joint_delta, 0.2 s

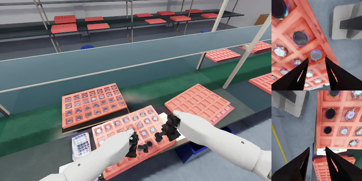R joints -39 -41 65 91 34 -19 79, 530 -160 199, 0 -1 -100, 90 44 -1, 46. L joints 26 29 -60 -87 -43 41 75, 469 78 111, -1 0 -100, -100 9 1, 49. Torso joints -55. Base. Camera 157 60 948, 74 -1 -68, -1 -100 1

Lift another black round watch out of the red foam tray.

R499512507496504489500499 L489520525459483500522501 B500500499
